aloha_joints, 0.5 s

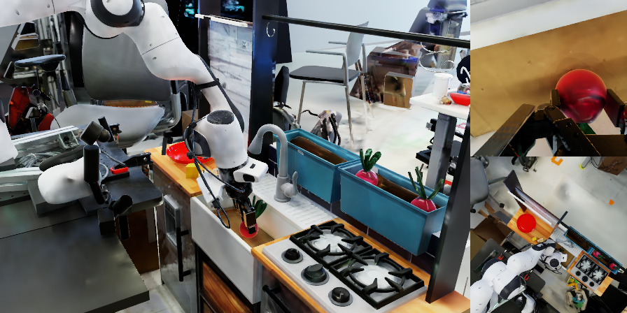R joints 4 78 -20 -85 79 162 -63, 607 -210 48, 24 -3 -97, 19 98 2, 50. Camera 48 -1166 735, 44 81 -39, 88 -48 0
[0.072, 1.361, -0.351, -1.481, 1.378, 2.834, -1.099, 0.57]

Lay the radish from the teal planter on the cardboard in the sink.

[0.059, 1.371, -0.353, -1.461, 1.384, 2.863, -1.097, 0.82]
